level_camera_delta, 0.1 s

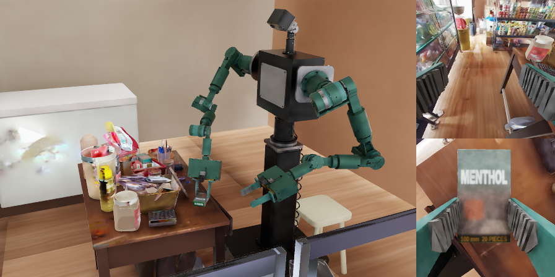R -26 874 1630, -9 92 -38, -96 2 27, 49. L 151 700 1278, -89 35 -30, -33 -2 94, 80. Camera 948, 0 34 94, 100 0 0

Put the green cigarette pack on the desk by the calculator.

R504509495498492503497 L500500500500500500500
